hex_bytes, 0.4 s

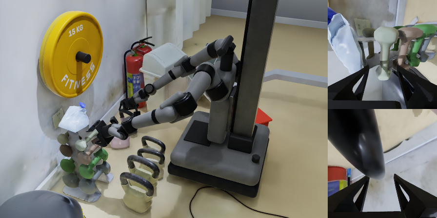R -259 1226 1789, -62 74 25, -66 -33 -67, 61. L -344 1021 1257, -79 53 30, 50 85 -19, 70. Camera 1393, 0 56 83, 100 0 0

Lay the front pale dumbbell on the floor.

8626B839D7A38BB6AA000800800800800800800378
